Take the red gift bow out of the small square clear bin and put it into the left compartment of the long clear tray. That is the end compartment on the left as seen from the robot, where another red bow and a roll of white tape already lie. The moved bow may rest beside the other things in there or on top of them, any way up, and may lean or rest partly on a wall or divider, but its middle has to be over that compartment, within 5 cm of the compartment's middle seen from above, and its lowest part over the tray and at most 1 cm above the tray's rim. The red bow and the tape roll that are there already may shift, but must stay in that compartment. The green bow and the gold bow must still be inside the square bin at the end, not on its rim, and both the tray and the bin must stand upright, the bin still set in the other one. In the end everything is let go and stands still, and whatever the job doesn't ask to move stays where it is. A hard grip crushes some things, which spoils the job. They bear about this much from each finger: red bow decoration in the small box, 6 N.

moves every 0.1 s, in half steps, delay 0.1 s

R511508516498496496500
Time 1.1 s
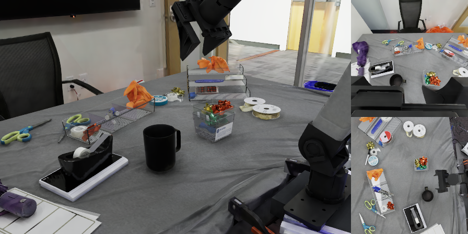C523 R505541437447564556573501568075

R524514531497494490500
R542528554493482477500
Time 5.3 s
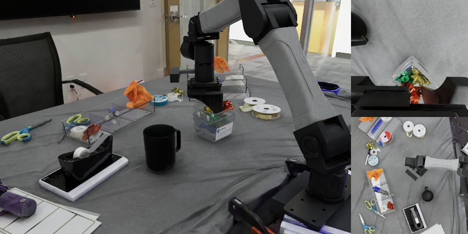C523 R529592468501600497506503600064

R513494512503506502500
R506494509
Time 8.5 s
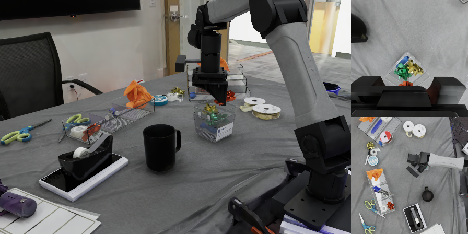C523 R531583471496600506509494599043

R498444506516500505500
R498478503507500500500
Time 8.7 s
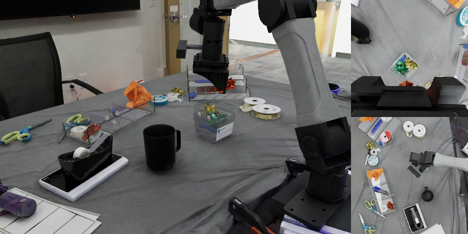C523 R531574472493599514509487599043

R498502503
R498510503
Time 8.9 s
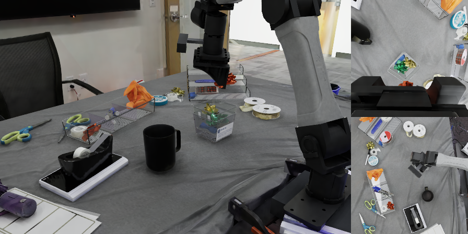C523 R531572472492598516509485598043

R498510503
R498510503
R498510503
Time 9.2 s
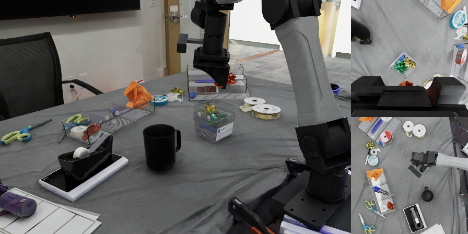C523 R531572472492598516509485598043

R498510503
R498510503
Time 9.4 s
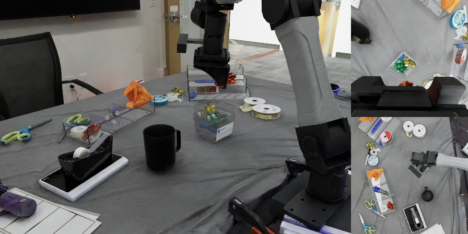C523 R531572472493598516509484598043

R498510503
R498508503
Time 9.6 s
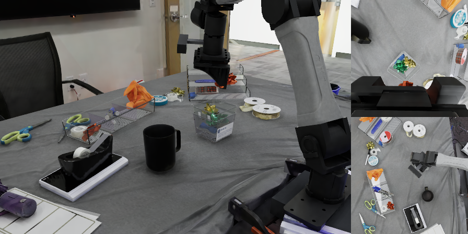C523 R531572472493598516509485598043

R498502503
R499498502
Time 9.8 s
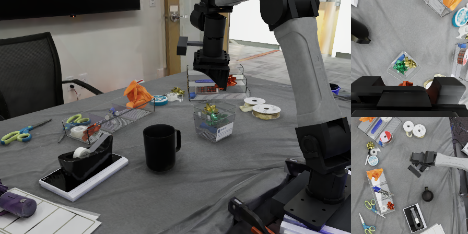C523 R531573472494599515509485598043

R499496502
hold
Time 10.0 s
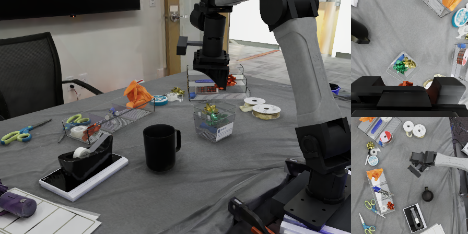C523 R531573472493599515509485598043

hold
R477490500
R456480502500502503500
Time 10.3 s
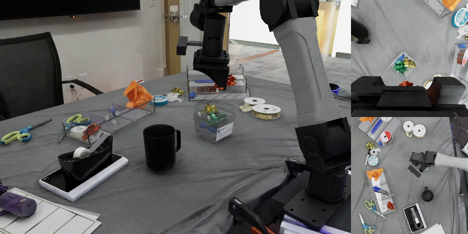C523 R531573472493599515509485598043

R408472503504504515500
R373470499504506528500
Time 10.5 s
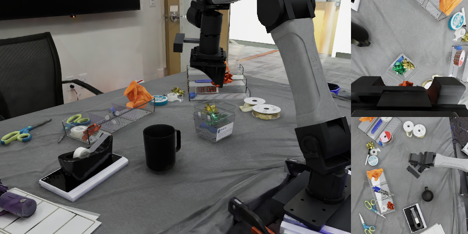C523 R527571474492598518509483598043

R349478494503508540500
R336486494502510547500
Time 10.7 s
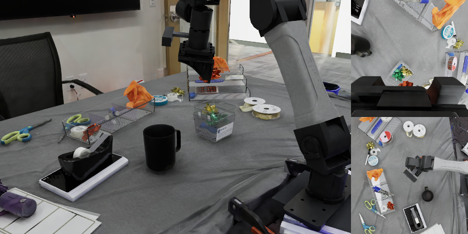C523 R520568475489597521510480598043

R330496496501512551500
R324500504503512555500
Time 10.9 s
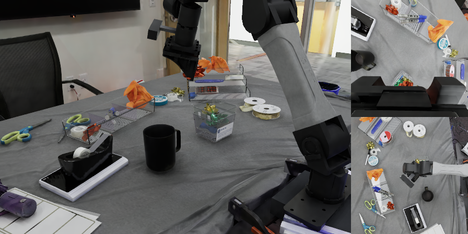C523 R504566475477594523513479597043

R319506511505512559500
R316508514507512560500
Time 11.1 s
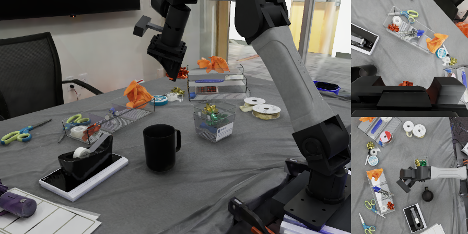C523 R491566474466591525518480596043

R314512517507512563500
R310514519509512564500
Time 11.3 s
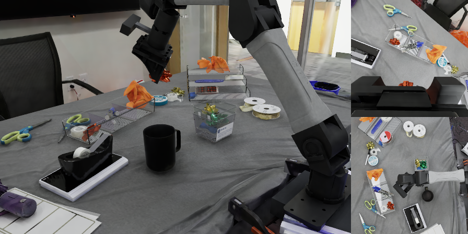C523 R478567475455585528522480595043

R311524520509512564500
R314536520508512562500
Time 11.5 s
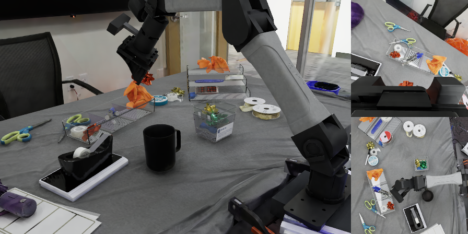C523 R464568476444577532528481594043

R321558517508510562500
R327572517507510560500
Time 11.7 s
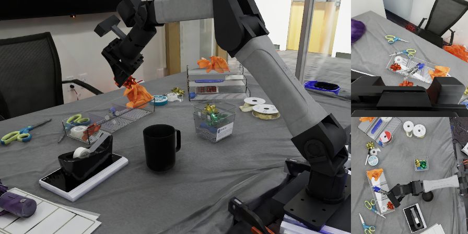C523 R450570477435567536532482593043

R347586517507508550500
R361590518506508542500
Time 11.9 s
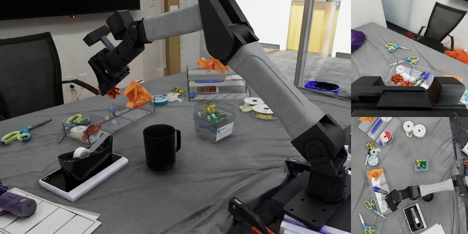C523 R437578477428558538536485592043

R396580519505508529500
R421562521506506522500
